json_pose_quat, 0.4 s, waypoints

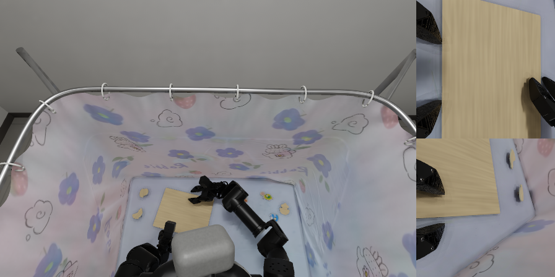R 431 89 14, 6 76 -65, 95 -23 -19, 47. L 225 161 11, 47 -11 -87, -23 -97 0, 88. Camera 77 -24 1343, 49 1 -87, 1 -100 0
{"right": {"position": [0.431, 0.089, 0.014], "rotation": [0.322, -0.736, -0.530, -0.270], "gripper": 0.047}, "left": {"position": [0.225, 0.161, 0.011], "rotation": [0.029, 0.961, -0.112, 0.250], "gripper": 0.088}}

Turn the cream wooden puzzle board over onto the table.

{"right": {"position": [0.431, 0.090, 0.013], "rotation": [0.323, -0.736, -0.530, -0.270], "gripper": 0.046}}
